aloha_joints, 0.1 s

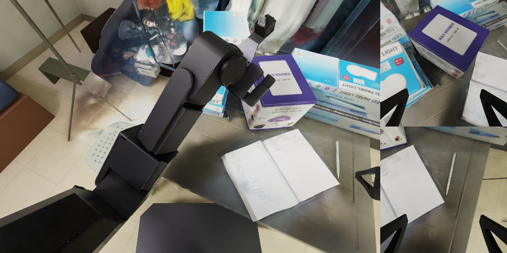R joints 38 27 -35 -129 -41 -3 72, 301 -418 146, 49 -8 -87, -18 -98 0, 99. L joints 28 6 -37 106 20 -4 -87, 519 -102 250, 43 -54 -72, -78 -63 0, 99. Torso joints 82. Base. Camera 217 25 555, 49 1 -87, 0 -100 -2
[0.492, 0.098, -0.638, 1.856, 0.346, -0.069, -1.526, 0.99, 0.669, 0.463, -0.620, -2.252, -0.714, -0.052, 1.261, 0.99, 0.082, 0.000, 0.000, 0.000]

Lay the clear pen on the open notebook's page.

[0.492, 0.098, -0.638, 1.856, 0.346, -0.069, -1.526, 0.99, 0.669, 0.463, -0.620, -2.252, -0.714, -0.052, 1.261, 0.99, 0.082, 0.010, 0.000, 0.007]
